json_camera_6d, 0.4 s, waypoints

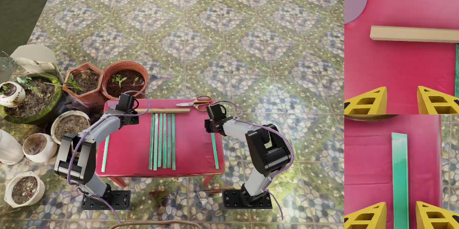R 209 57 1075, 0 3 100, 100 -4 0, 24. L -205 16 1033, 1 1 100, 100 -6 -1, 26. Camera 995, -1 -47 -88
{"right": {"position": [0.209, 0.057, 1.075], "rotation": [-0.036, -0.999, 0.031, 0.999, -0.036, 0.004], "gripper": 0.024}, "left": {"position": [-0.205, 0.016, 1.033], "rotation": [-0.060, -0.998, 0.009, 0.998, -0.060, -0.008], "gripper": 0.026}}

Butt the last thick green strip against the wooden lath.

{"right": {"position": [0.208, 0.055, 1.080], "rotation": [-0.036, -0.999, 0.040, 0.999, -0.036, 0.004], "gripper": 0.025}, "left": {"position": [-0.317, 0.040, 1.047], "rotation": [-0.021, -1.000, 0.008, 1.000, -0.021, -0.001], "gripper": 0.025}}
